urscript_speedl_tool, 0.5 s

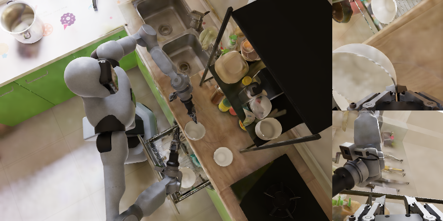R 60 1206 193, 13 -29 95, -26 -93 -25, 30. L 184 1406 268, 38 67 -63, 13 64 76, 3. Camera 1873, 0 97 24, 100 0 0

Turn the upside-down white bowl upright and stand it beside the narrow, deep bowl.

speedl(in_tool([0.000, 0.000, 0.000, 0.00, 0.00, 0.00]), a=5) # right
rq_move(171) # right
speedl(in_tool([-0.120, 0.051, -0.006, -0.66, -0.15, 0.46]), a=5) # left
rq_move(255) # left
